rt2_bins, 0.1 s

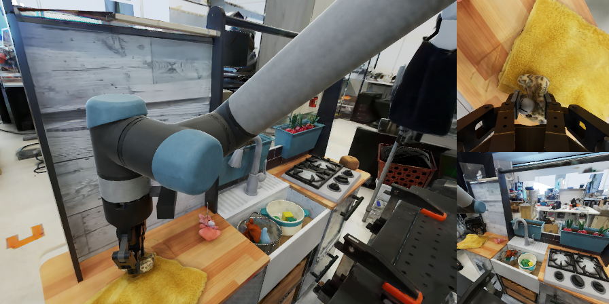R 654 375 59, 0 -1 -100, -85 53 0, 28. Camera 327 458 429, 68 -61 -40, -64 -77 9

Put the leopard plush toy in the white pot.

0 122 119 140 128 128 111 255
